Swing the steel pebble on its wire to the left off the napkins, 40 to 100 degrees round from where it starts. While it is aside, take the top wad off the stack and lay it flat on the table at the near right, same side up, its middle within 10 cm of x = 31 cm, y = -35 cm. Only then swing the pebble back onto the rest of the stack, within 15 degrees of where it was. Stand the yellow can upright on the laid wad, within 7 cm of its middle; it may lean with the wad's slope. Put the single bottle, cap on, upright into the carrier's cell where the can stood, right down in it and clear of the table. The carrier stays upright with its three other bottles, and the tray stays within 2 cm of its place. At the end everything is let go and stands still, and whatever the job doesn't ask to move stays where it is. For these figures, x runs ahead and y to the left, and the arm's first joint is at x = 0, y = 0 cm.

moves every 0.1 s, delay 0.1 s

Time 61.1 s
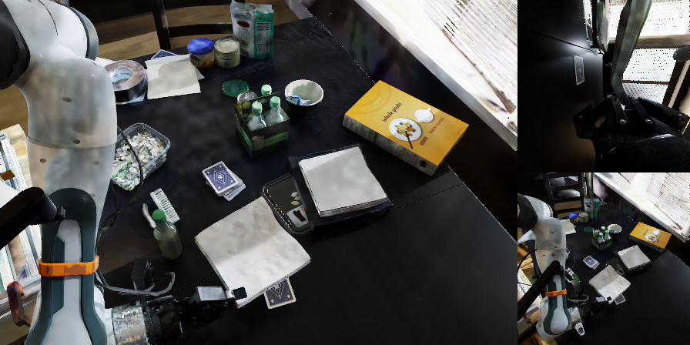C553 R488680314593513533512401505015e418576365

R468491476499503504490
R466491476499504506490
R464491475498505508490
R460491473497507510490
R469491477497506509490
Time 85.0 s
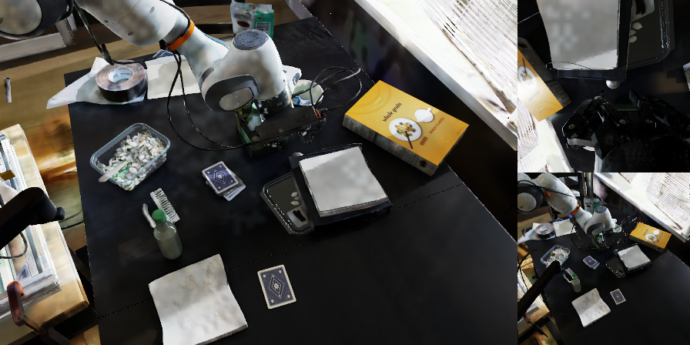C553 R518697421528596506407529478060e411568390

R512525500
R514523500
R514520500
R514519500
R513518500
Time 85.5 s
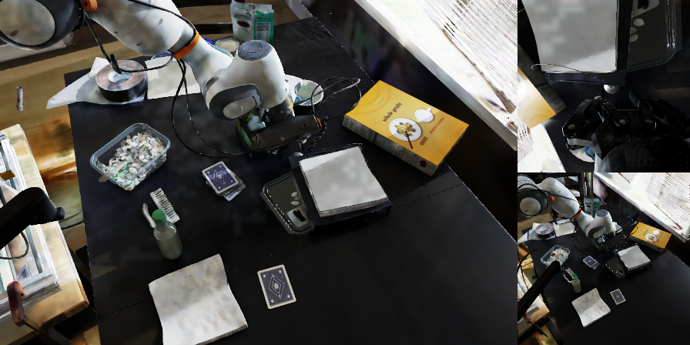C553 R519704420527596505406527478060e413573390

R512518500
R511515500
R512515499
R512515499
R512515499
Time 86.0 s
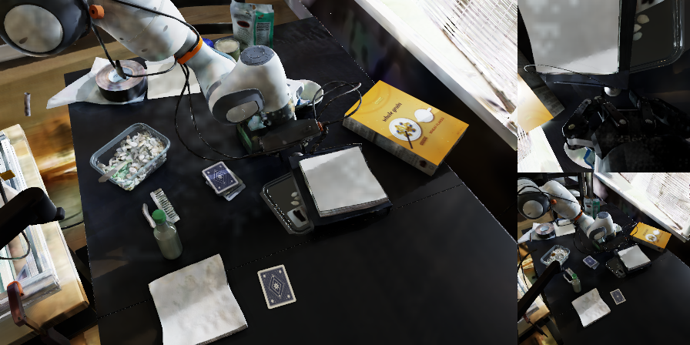C553 R520707421527596505406527478060e414576391

R510513499
R509511499
R509509499
R509508499
R508508499
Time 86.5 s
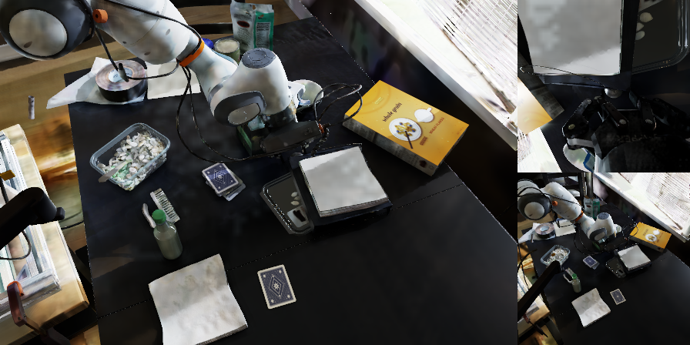C553 R521708421527596505406527478060e415578391

R507508499
R505506499
R503504500
hold
hold
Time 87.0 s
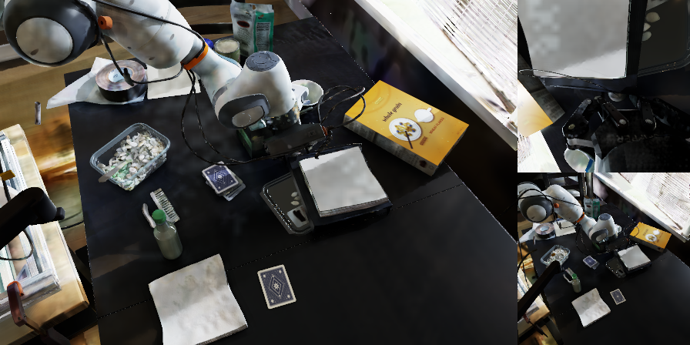C553 R523710420527596505406527478060e416580391

R498501500
R497501500
R497501500
R494501500
R491501499502500501500
R488501499
R485501499503499501500
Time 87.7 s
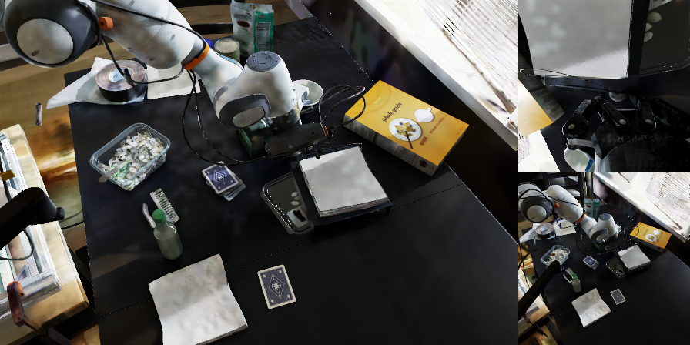C553 R524710420527596505407527477060e416580391

R485501499
R485501498
R485501498
R485501498501500501460
R485501498501500501460
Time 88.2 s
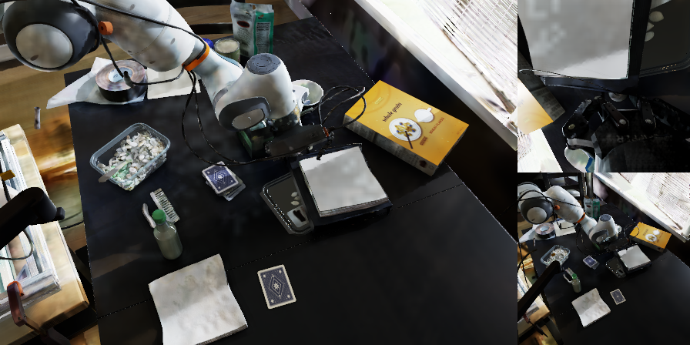C553 R523710420527596507407528476057e417580389

R486501498501500501460
R487501498501500501460e497491499
R487501498501501501460
R487501498501501501460
R487501498501501501460
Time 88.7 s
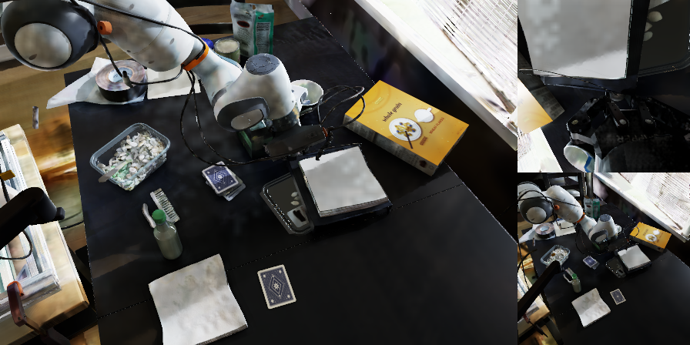C553 R523710420527596508407528476041e416580389

R488501498
R488501498
R488501498
R488501498
R487500500
R487499501500503502490
R487498502500504503490
R486497504500504503490
R486497504500504503490
R486497504500504503490
R486497503500504503490
R486497503500504503490
R488497502500504503490
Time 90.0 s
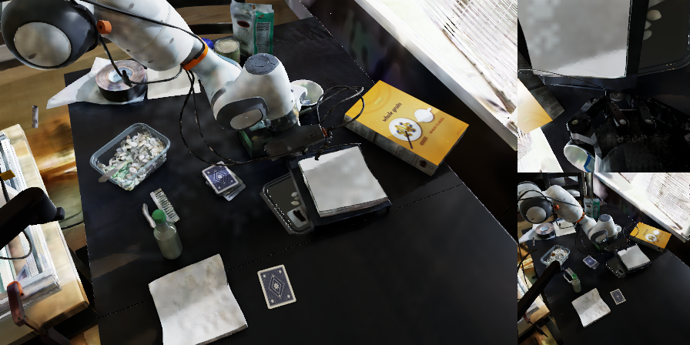C553 R522710421526596508406527477041e416579389

R492497500500503502490
R495497497
R497497496
R498497496
R499497496
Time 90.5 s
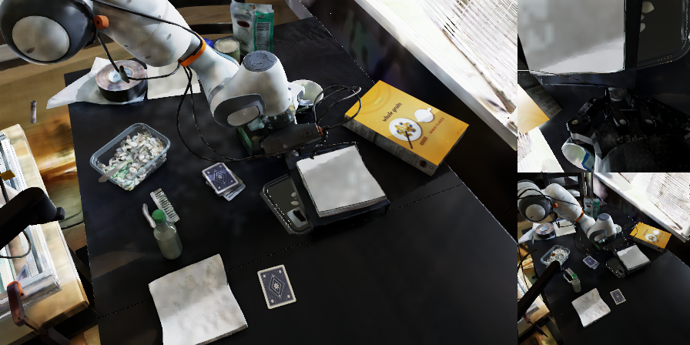C553 R520710422525597508406526479041e415578390

R500497496
R501497496
R502498496
R503498497
R503498498
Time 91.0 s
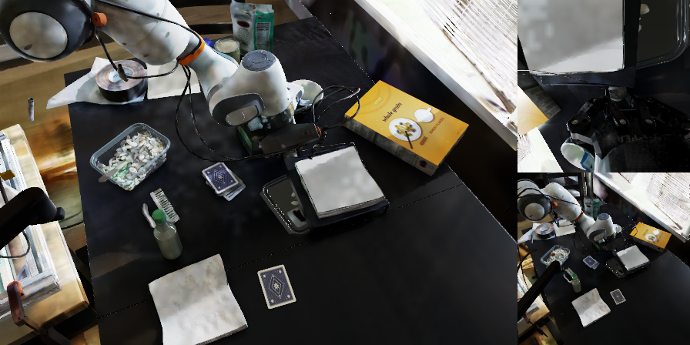C553 R519710422524597507405525479041e415577390

R503499498
R503499499
R503500499
R503500500
R502500500
R502500500
R502500500
R502500500
R502500501
R502500501
R504499501
R505498501
R508497502500500501490
R510497503
R510497503
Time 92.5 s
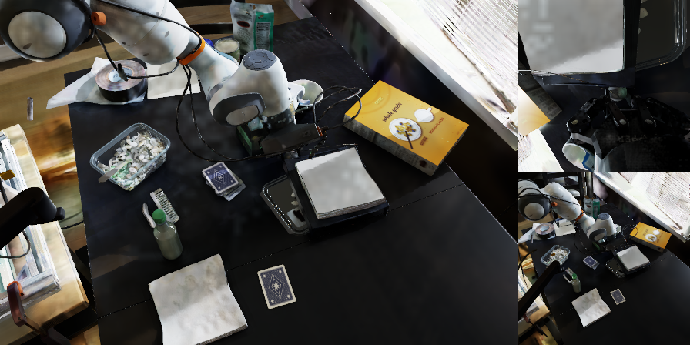C553 R519709421524597507405525480041e415577390

R508499504
R506497505500500503490
R503493505500500505490
R503487505500500508490
R502481505500499510490
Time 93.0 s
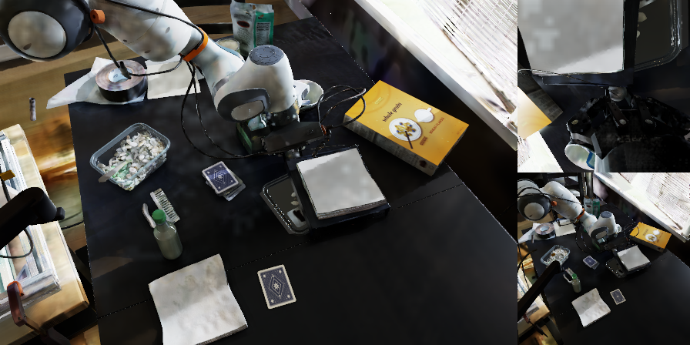C553 R520707420519598505404519481041e415577390

R502477505500499512490
R503475505500498513490
R505475504501498514490
R505476503501497514490
R506480502501496513490
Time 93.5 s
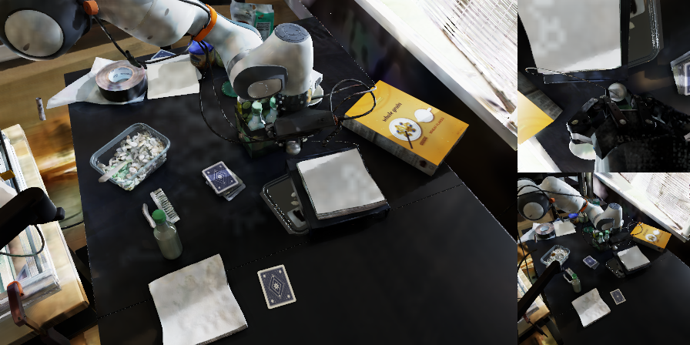C553 R519697421504600503402504482041e415576389

R508485503502495512490
R510491504502495510490
R511495505503495508490
R511501506503495505490
R511505506503495502490
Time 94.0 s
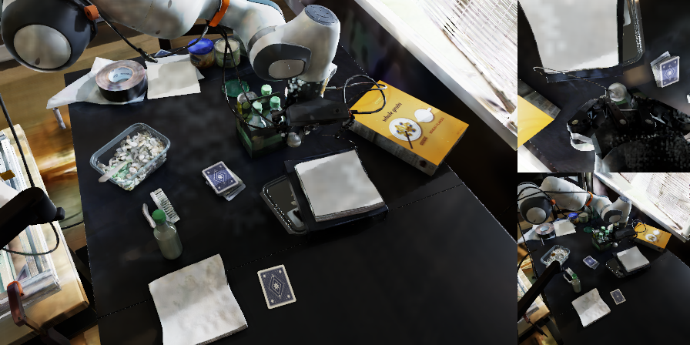C553 R519689419489599502402490482041e417580388

R510508506503496501490
R509510506503496500490
R509511506503496499490
R509511506504496499490
R509510506504496499490
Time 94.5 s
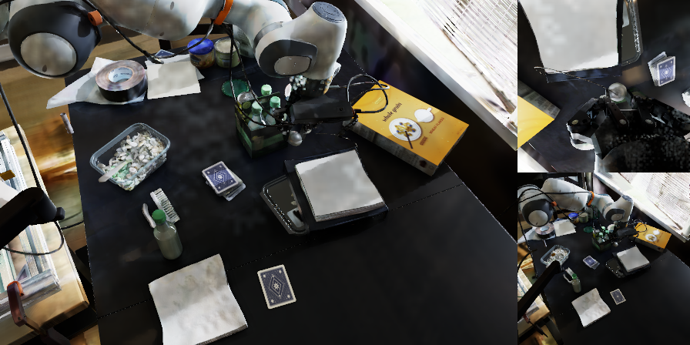C553 R519688419487599501403487482041e418583388

R509509506503496499490
R509507506503496498490
R508507506503496498490
R507506506503496498490
R507505506503497498490
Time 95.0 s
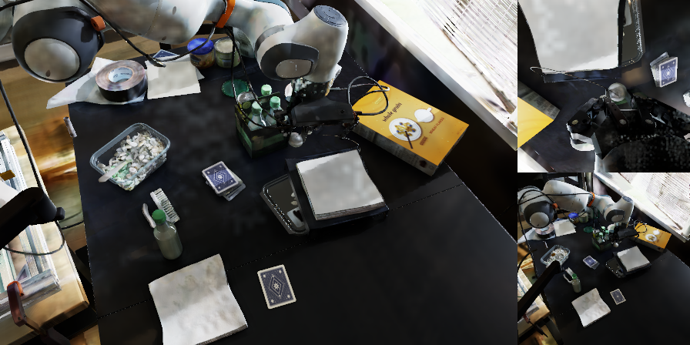C553 R520689419486599502403487480041e418585388

R506504506502497498490
R505503506502498498490
R505502506
R503501505
R502500504
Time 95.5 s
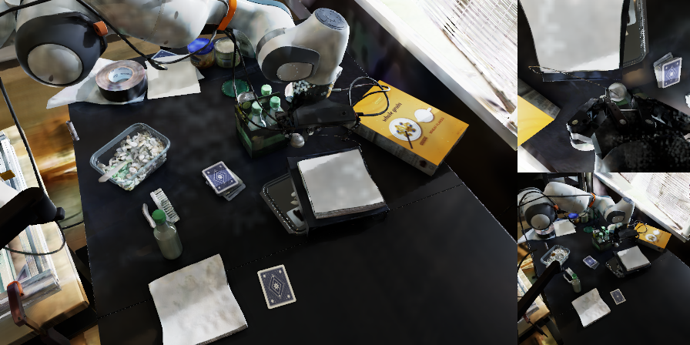C553 R521690420487599503403488479041e419586387

R502500503
R502500503
R501500503
R501500503
R500500503
R501500500500497500490
R501500497500495499490
R502500493500492499490
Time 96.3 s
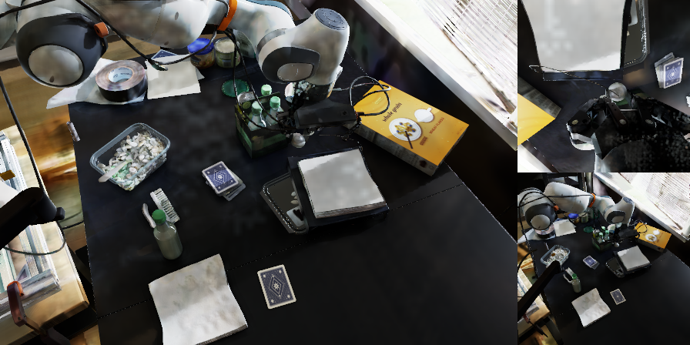C553 R521690420488599504403489477041e419586387

R502500489500490499490
R503500486500488499490
R503501484500487499490
R504501482500486498490
R504501482499486498490
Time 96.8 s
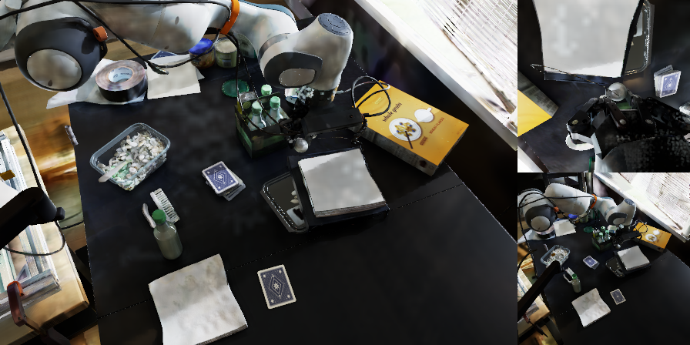C553 R523690415488599504407490465041e419586385

R505502482499485497490
R506503482499485497490
R507503483499485497490
R507504483499485497490
R508505485500485497490
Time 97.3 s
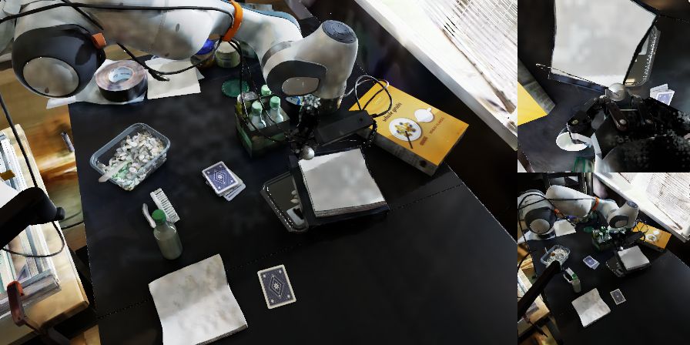C553 R526690408490599503414493450041e420587382

R510505486500485497490
R511505488500485497490
R512505490500486496490
R513505493501487496490
R513505494501487496490
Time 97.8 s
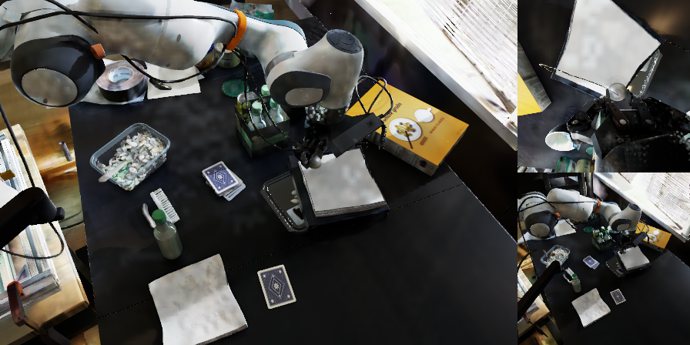C553 R530691402493600504424497435041e421588379

R512505496500488497490
R511506497500489498490
R509506498500490498490
R507508498499491499490
R504509498499492500490
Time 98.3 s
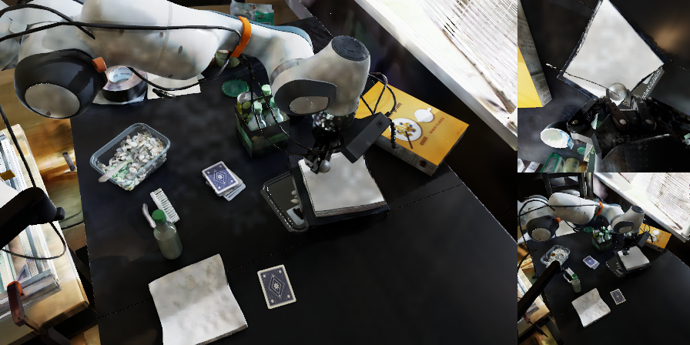C553 R535691398497600506435503424041e422591376

R502510498499494500490
R499511498498495501490
R497512498498496501490
R496512499498498501490
R495511500
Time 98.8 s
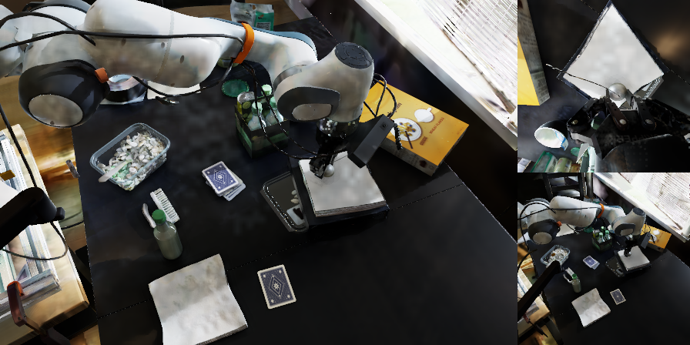C553 R536692396498600506440504420041e422594375

R495508502
R496506503
R497504504
R497502504
R498502505
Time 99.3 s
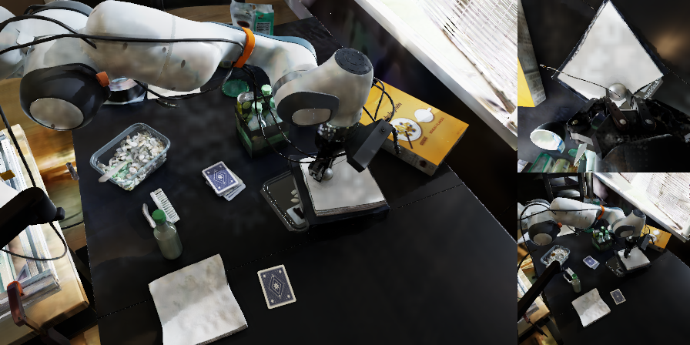C553 R536694395497600506440503420041e423595375

R498502505
R497502505
R497502505
R497501505
R497501504
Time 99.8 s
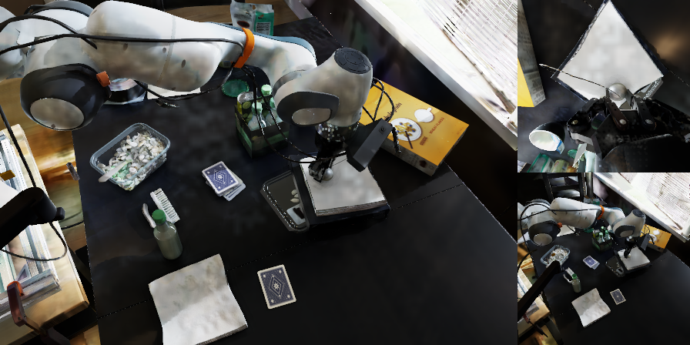C553 R536694395497600506441503420041e423595375

R497501504
R497501504
R497501504499501501540
R497501504499501501540
R497501504499501501540
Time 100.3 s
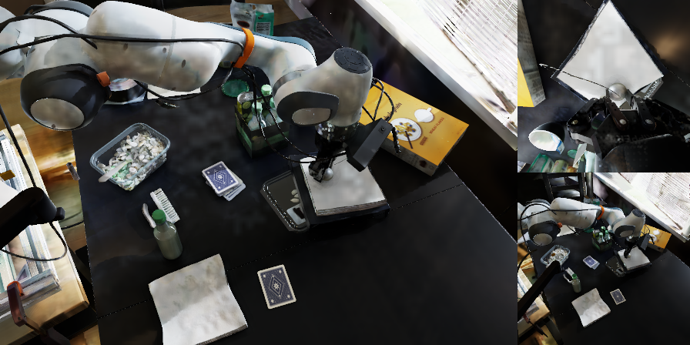C553 R536694396497600506441503419045e423595375

R498500501498501500540
R499497498498501500531
R500497496498501500522
R499497495498501501514
R498498495499501501505
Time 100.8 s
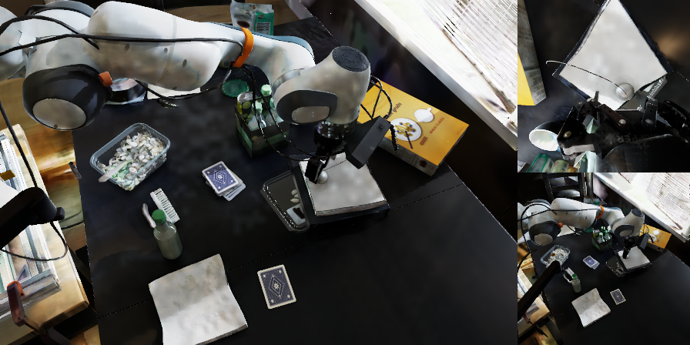C553 R536695397498600506441503419086e423595375

R497499496
R496500496
R496500496
R496499497
R497499499
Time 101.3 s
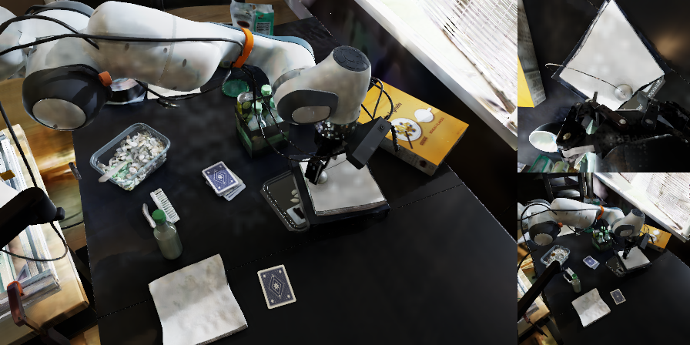C553 R536695396498600505440503420088e423595375

R497499500
R498498500
R498485500
R497472501
R493453503499500500500
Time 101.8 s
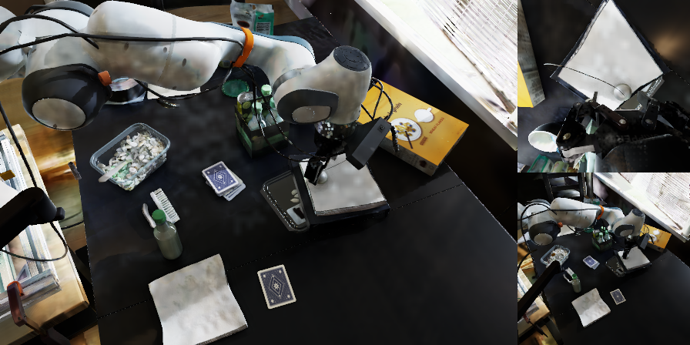C553 R536693396497600505440502420088e422592375

R488440506499500499500
R472439519498500498500
R457443531
R449459537497500498500
R448472537497500497500
